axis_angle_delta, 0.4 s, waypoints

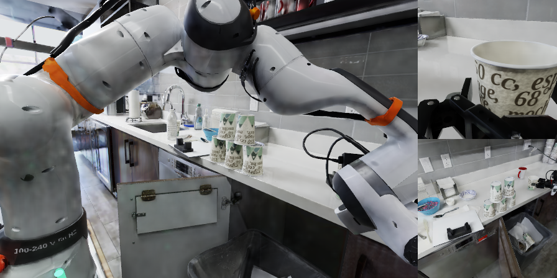R 712 -273 72, 84 54 -3, 54 -84 0, 88. Camera 4 -441 297, 63 75 -21, 77 -64 3

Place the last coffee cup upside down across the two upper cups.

position: -0.1 0.0 0.2; rotation: 0.12 0.85 -0.52 0.1; gripper: 7.5
